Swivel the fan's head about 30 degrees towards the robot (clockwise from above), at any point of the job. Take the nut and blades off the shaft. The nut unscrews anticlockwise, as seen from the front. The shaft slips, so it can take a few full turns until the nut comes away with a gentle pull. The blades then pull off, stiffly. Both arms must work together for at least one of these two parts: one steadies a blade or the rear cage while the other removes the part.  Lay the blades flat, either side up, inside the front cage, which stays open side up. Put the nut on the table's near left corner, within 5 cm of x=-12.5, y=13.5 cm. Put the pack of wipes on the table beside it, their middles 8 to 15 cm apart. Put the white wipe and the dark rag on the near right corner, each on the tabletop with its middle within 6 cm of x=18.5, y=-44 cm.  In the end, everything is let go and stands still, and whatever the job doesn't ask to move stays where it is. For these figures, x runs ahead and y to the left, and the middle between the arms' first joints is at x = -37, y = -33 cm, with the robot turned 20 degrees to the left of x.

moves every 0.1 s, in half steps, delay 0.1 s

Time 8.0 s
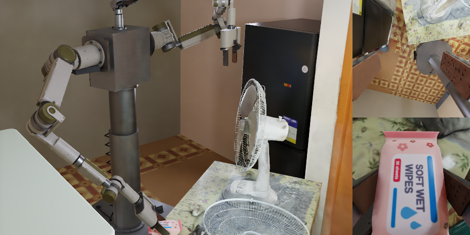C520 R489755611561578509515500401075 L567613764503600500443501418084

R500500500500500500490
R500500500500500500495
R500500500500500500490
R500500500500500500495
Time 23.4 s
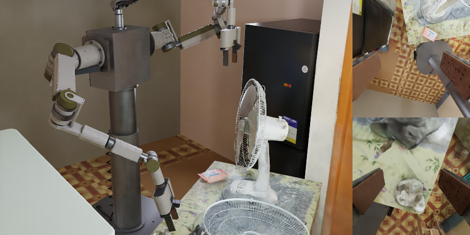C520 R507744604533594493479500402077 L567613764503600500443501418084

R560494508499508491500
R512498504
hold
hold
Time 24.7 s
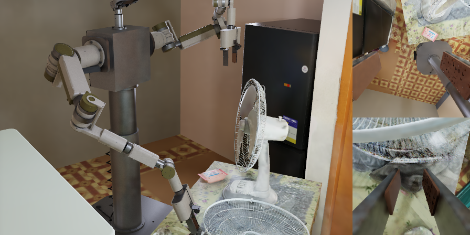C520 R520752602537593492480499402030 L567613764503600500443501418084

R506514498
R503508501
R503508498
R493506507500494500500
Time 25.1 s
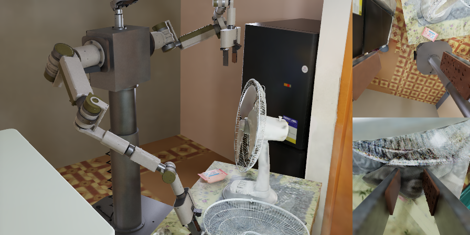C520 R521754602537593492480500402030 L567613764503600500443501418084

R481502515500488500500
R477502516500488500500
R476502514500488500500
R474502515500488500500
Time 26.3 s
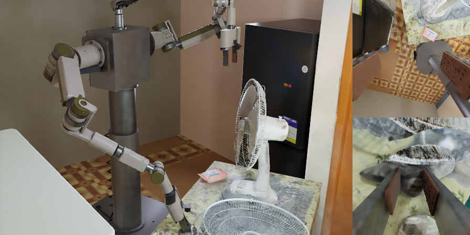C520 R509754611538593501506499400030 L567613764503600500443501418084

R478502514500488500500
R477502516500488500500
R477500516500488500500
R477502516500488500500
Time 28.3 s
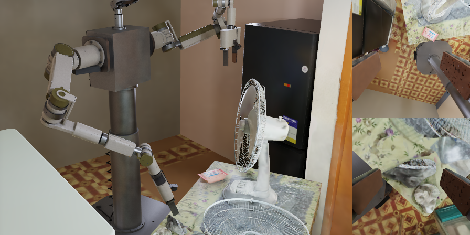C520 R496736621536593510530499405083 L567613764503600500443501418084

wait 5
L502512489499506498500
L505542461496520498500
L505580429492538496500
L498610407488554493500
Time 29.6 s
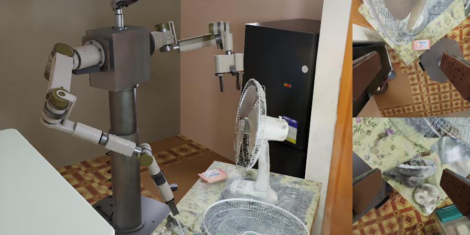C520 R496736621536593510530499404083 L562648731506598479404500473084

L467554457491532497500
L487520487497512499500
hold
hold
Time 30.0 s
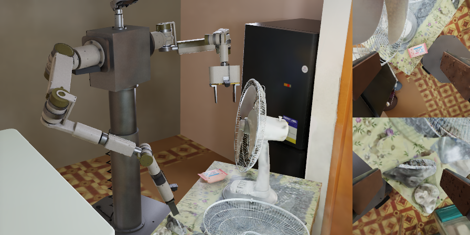C520 R496736621536593510530499404083 L559653727505597476401501483084

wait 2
L510500508501506502500
L519500514501512502500
L523500516500512500500
L524500518500512500500
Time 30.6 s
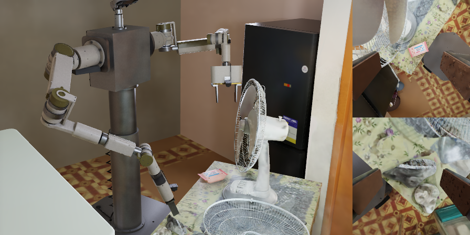C520 R496736621536593510530499404083 L563653730502597476400500492084

L523500516500512500500
L517500511500508500500
L517500511500508500500
L522500512500512500500
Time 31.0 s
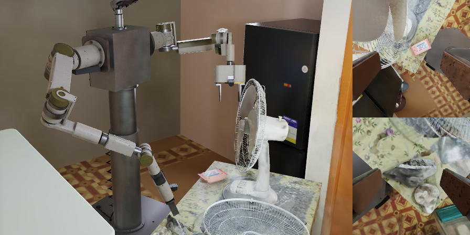C520 R496736621536593510530499404083 L566653732500597476400500499084

L523500513498512501500
L524500515500514500500
L526500514500514500500
L517500508500508500500
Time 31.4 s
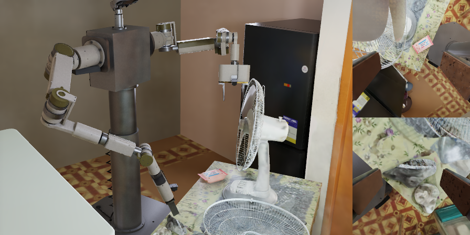C520 R496736621536593510530499404083 L571653735498597476401500510084

L517500508500508500500
L523500509500512500500
L527500511500512500500
L526500509500514500500
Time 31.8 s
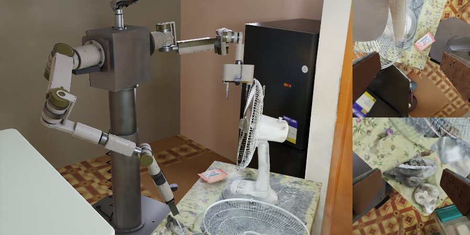C520 R496736621536593510530499404083 L576653737496597476402500519084

L526500509500514500500
L519500507500508500500
L518500505500508500500
L525500505500512500500
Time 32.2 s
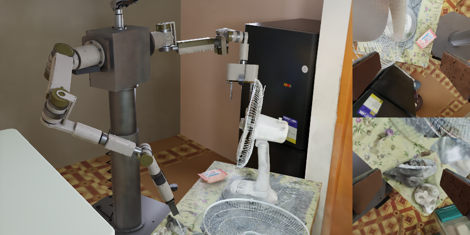C520 R496736621536593510530499404083 L581653739494597477404500528084

L528500506500512500500
L526500507500514500500
L526500507500514500500
L518500502500508500500
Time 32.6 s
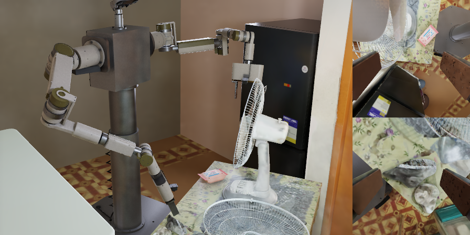C520 R496736621536593510530499404083 L586653740491597477407500536084

L517500501500508500500
L524500501500512500500
L527500501500514500500
L526500502500514500500
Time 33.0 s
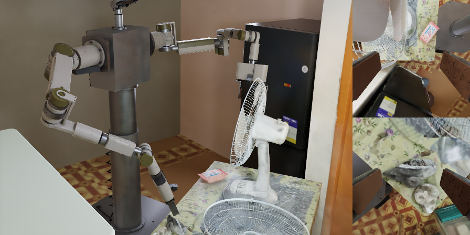C520 R496736621536593510530499404083 L592653741489597479411500545084

L523500502500510500500
L519500499500508500500
L482480517
L446458531
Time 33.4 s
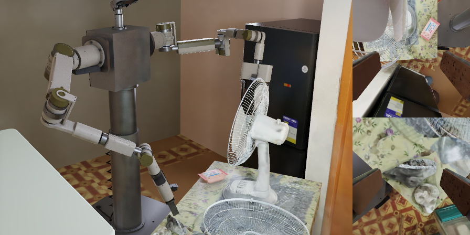C520 R496736621536593510530499404083 L591650743488597479413500550084

L466472521
L494492506
hold
hold
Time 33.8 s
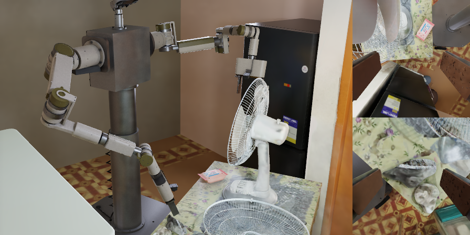C520 R496736621536593510530499404083 L588648745488597479413500550084

hold
L499506503502504499500
L498520511508512494500
L496538519517524489500
L494554528525536483500
L495560532530544480500
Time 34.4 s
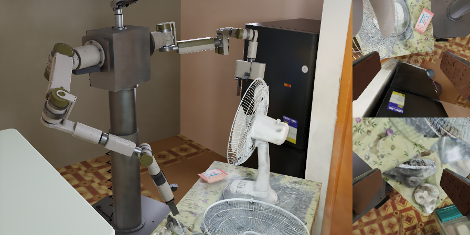C520 R496736621536593510530499404083 L588656750496600496426500567084

L493562533535554477500
L495558532538560474500
L498548526538562474500
L496536515539564476500
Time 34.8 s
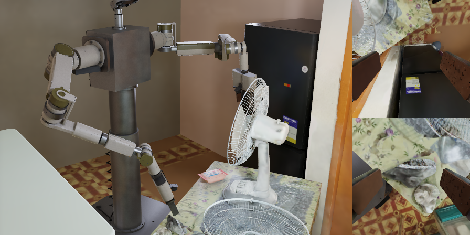C520 R496736621536593510530499404083 L588667757520595522462487592084

L495524503539564476500
L490514492537562476500
L482504481533560478500
L479494476529554478500
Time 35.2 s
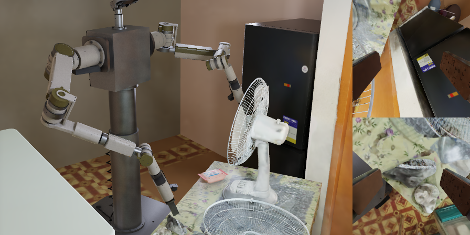C520 R496736621536593510530499404083 L587669756547583531498466594084

L472488473524548479500
L468486471522542483500
L469484472517534486500
L473484477511526488500
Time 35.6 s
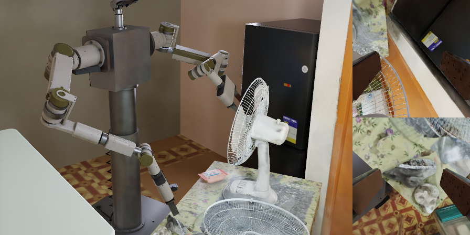C520 R496736621536593510530499404083 L581665750568569525522448583084

L477490484509518492500
L486494490504510495500
L492498496
hold
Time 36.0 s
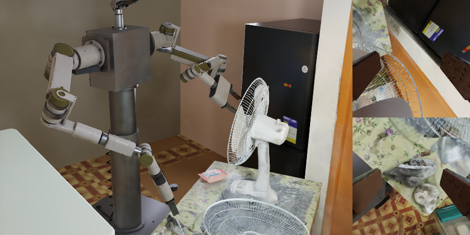C520 R496736621536593510530499404083 L578664748572566522526445580084

hold
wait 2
L501502497
L505506489500504500500
L507510478501512497500
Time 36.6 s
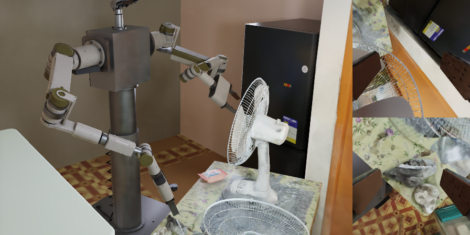C520 R496736621536593510530499404083 L578664747573566520528445579084

L511514469498516494500
L512518461500520493500
L512518453502526492500
L510516447502530489500
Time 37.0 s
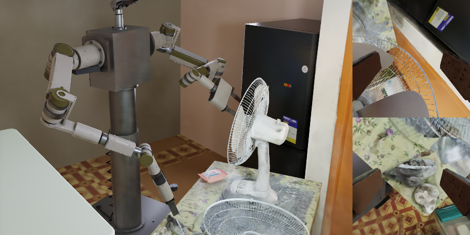C520 R496736621536593510530499404083 L581667737579561506538443573084

L509514446503532483500
L504510442505534482500
L499504441506534479500
L493502442509534477500
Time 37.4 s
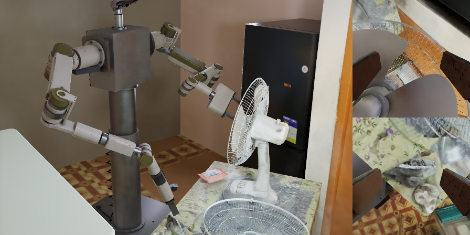C520 R496736621536593510530499404083 L582668725586550489545435561084

L484498443512536475500
L479492447513536472500
L473492453514532471500
L466490456515530468500
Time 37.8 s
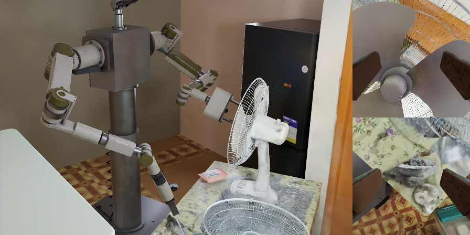C520 R496736621536593510530499404083 L578666713589533469544420541084

L461490459514528471500
L461490466514524474500
L462490472511520476500
L468494481509516482500
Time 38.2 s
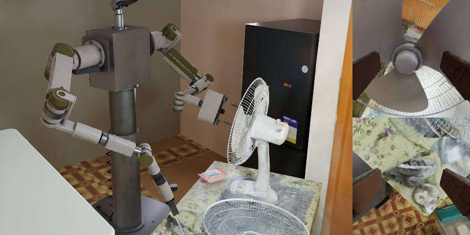C520 R496736621536593510530499404083 L569663704587516454530408524084

L477496487508512487500
L486498493504506492500
L493500497
hold
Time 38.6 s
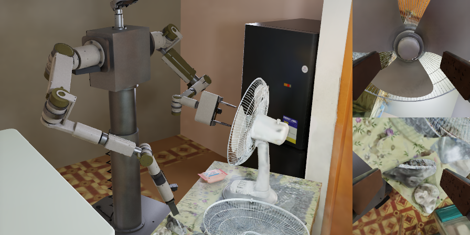C520 R496736621536593510530499404083 L566662703586513451527406520084

hold
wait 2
R513482508498496497500
R552434530489488491500
R594370555479478483500
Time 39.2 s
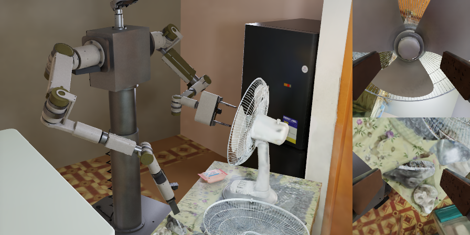C520 R503726625539592507535492407083 L566662703586513450527406520084

R623308576468470471500
R629266582459468460500
R618240587453470452500
R595236588453476447500
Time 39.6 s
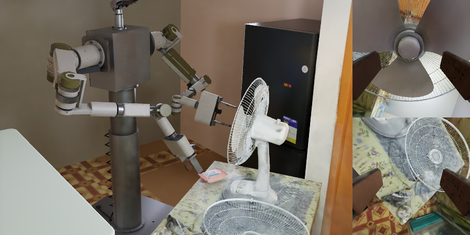C520 R525684639560579493545459421083 L566662703586513450527406520084

R567254585460480447500
R538306571471484457500
R518380548484490472500
R508454519495496489500
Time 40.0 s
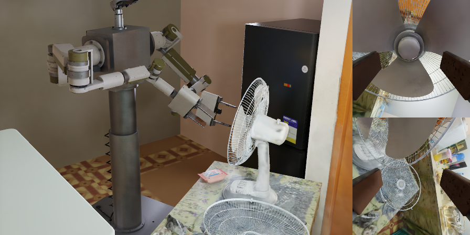C520 R535644653583554485535430438083 L566662703586513450527406520084

R501492504
hold
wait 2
R512492504499498496500
R546472515497494485500
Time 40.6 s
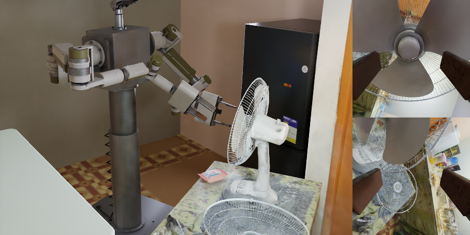C520 R537641655585551486533428439083 L566662703586513450527406520084

R582450529494488473500
R602432545491480465500
R603422554489476462500
R596424561487476463500
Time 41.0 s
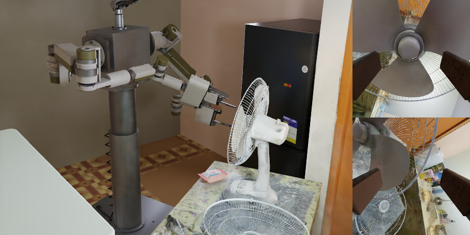C520 R556627663596529496523418447083 L566662703586513450527406520084

R580434562486478468500
R557452556487480477500
R532472537491488487500
R511492512497496495500
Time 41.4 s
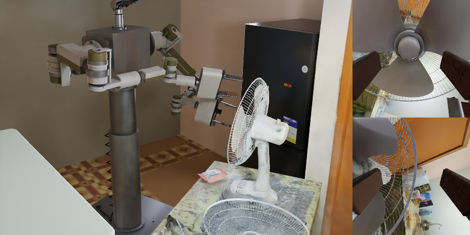C520 R569616675599511508514410458083 L566662703586513450527406520084

hold
hold
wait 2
R510500501 L510502493
R520498501 L520506487
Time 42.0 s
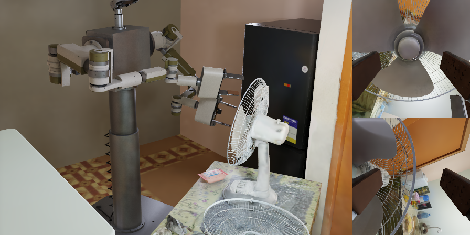C520 R570617674599511509514410458083 L567663702586514451526406520084

R522498500 L522506486
R520500501 L520504487
R518500502 L518504488
R517500503502500499500 L517504489
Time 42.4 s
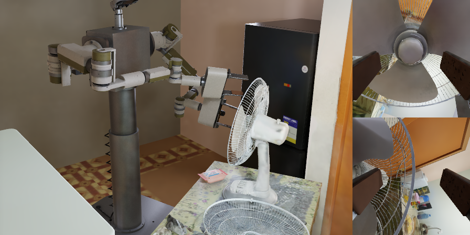C520 R575616675599511509514411458083 L571664699586514451526406520084

R513500501 L513502491502502499500
R513500501 L512502492
R513502501 L512502492
R513502501 L513502494
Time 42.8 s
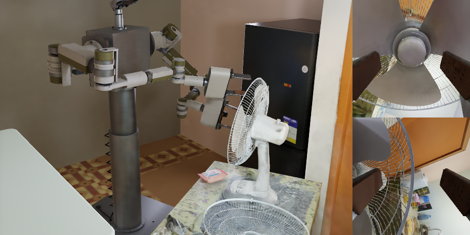C520 R577617675599511509513411457083 L574665697585514450526405519084

R513502501 L511500495
R511500502 L509500496
R508500502 L508500494
R508502502 L508500494
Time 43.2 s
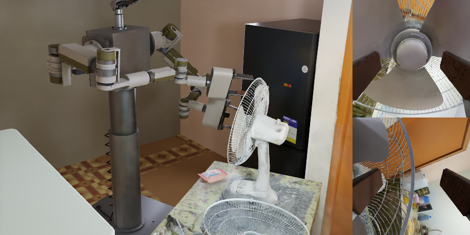C520 R579617675599511509513411457083 L576665696585514450526405519084

R508502502 L507500496
R507500500 L507500496
R507500500 L506500498
R506502501 L506500498
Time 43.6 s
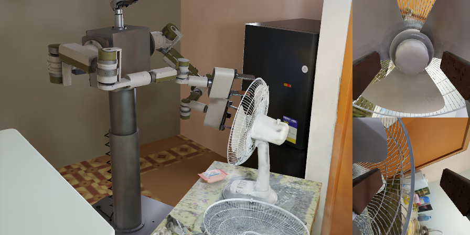C520 R581617675599511509513411457083 L577665696585514450526405519084

R506502501 L505500497
R506500501 L505500497
L503500498
R503500501 L503500498
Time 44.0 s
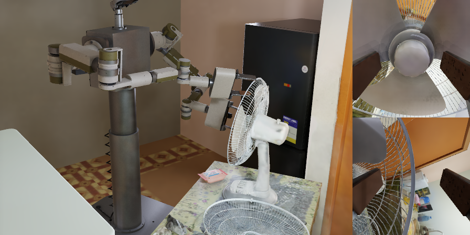C520 R582617675599511509513411457083 L578666695585514450526405519084

R504500499 L503500498
R504502499 L504500499
R506502501 L505500497
R504500502 L503500498
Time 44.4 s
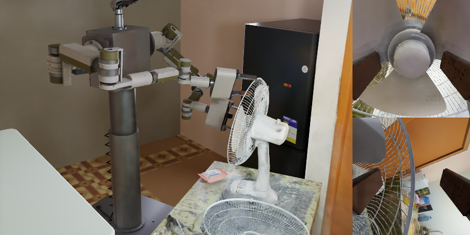C520 R583617675599511509513411457083 L579666695585514450526405519084

L502500499500498500460
L500500500500500500460
L499500498500500500460
L500498500500500500460
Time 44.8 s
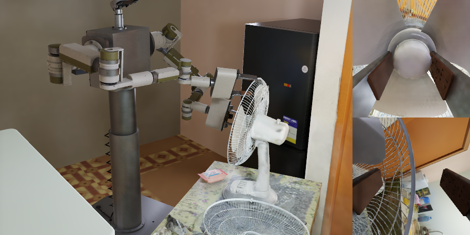C520 R583617675599511509513411457083 L579665694586513450526405519045

L500500500498500501460
L500500500500500500460
L500500500500500500460
L501500502458492523490
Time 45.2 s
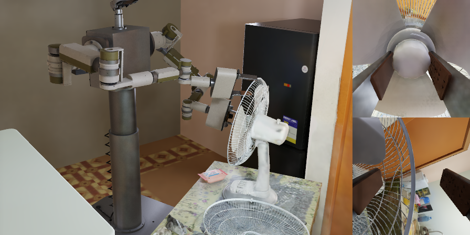C520 R583617675599511509513411457083 L579665694586513450526405519045

L500500500419486547490
L500500500410486553490
L500500500409486551490
L500500500409486551490
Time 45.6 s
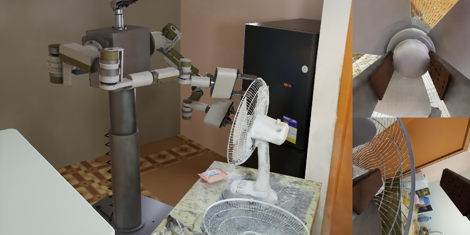C520 R583617676599511509513411457083 L579665695586513450551464578045

L499500498410486553490
L500500500410484553490
L500500500409484554490
L499500498407486552490
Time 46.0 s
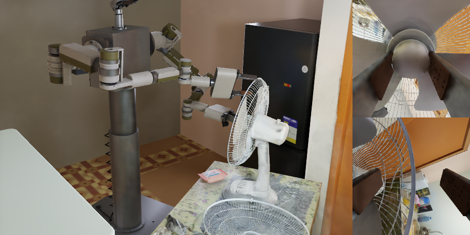C520 R583617676599511509513411457083 L579665695586513451542535584045

L500500500409486551490
L500500500412486552490
L500500500410486553490
L499500498410486553490
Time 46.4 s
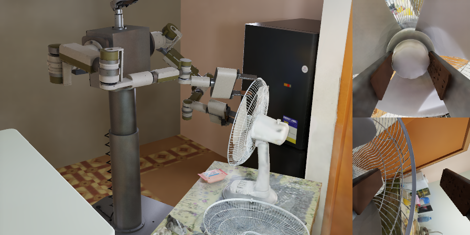C520 R583617676599510509513411457083 L579666695586513451502595530045

L499500498410486553490
L500500500409484551490
L500500500409484551490
L499500498410486553490
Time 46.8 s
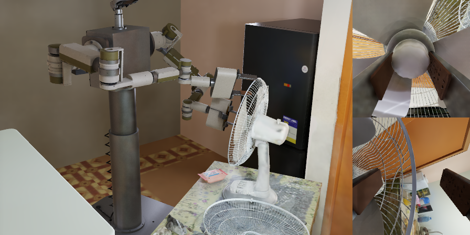C520 R583617676599510509513411457083 L579666695586514451467588467045

L500500500410486553490
L500500500492498503515
L500498500574512456515
L500498500588516448510
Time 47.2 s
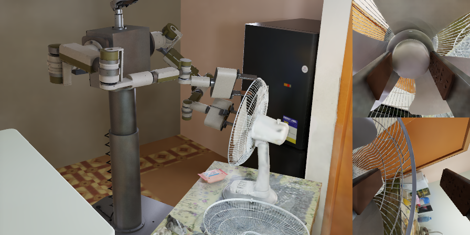C520 R583617676599510509513411457083 L579666694586513450468589469061

L500500500591516449500
L500500500591514449500
L500500500588514448500
L500500500590514447500
